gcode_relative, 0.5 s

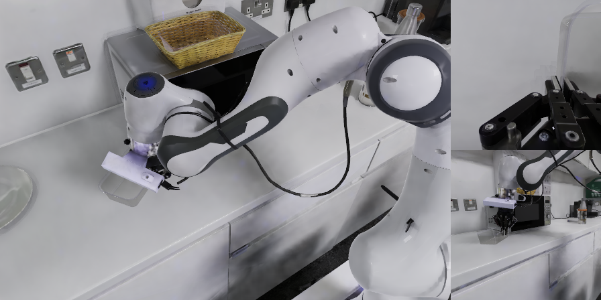R 543 295 41, 20 4 -98, 80 57 18, 8. Camera -54 444 741, 59 -38 -71, -53 -85 0

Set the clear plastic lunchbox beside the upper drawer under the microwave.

G91 G1 X-14.4 Y-0.1 Z38.8 A0.1 B-0.1 C0.1 S0.0
